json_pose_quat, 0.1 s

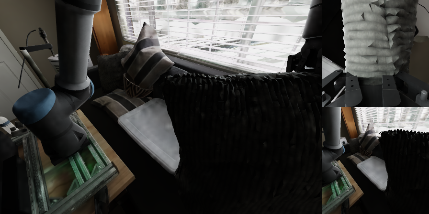R 436 -585 617, -23 -22 -95, -70 -64 32, 15. Camera 67 -539 782, 52 59 -62, 71 -70 -6
{"arm": {"position": [0.436, -0.585, 0.617], "rotation": [0.147, 0.904, -0.396, -0.063], "gripper": 0.015}}

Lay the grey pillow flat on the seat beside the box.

{"arm": {"position": [0.423, -0.567, 0.621], "rotation": [0.207, 0.911, -0.348, -0.078], "gripper": 0.000}}
